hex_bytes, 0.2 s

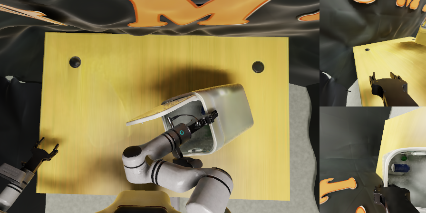R 172 773 17, 74 54 40, -53 84 -14, 10. L -486 1023 -108, 33 59 74, 91 1 -41, 64. Camera 1134, 0 100 5, 100 0 0

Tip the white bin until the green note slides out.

8007F581585F7C77C5FFF800800800800800800000
